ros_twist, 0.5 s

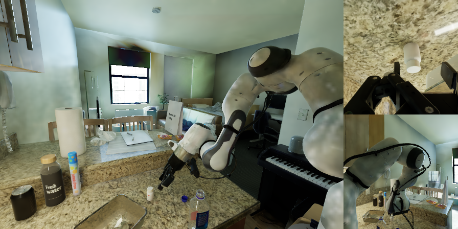R 518 210 87, 25 46 -85, -88 48 1, 63. Camera -10 465 540, 85 -49 -19, -49 -87 3

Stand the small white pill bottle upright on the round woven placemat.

twist: {linear: {x: 0.000, y: 0.000, z: 0.001}, angular: {x: -0.01, y: 0.00, z: -0.01}}
gripper: {position: 0.062}
